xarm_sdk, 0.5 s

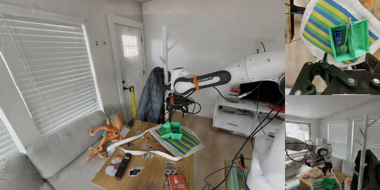R 457 -162 164, 0 1 -100, 99 16 0, 88. Camera 269 571 632, 50 -79 -36, -86 -51 -7
arm.set_servo_cartesian([457.2, -162.2, 163.6, 179.8, -0.6, 99.4])
arm.set_gripper_position(850)

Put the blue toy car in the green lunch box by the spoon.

arm.set_servo_cartesian([458.4, -164.1, 164.2, 180.1, -0.1, 98.9])
arm.set_gripper_position(847)
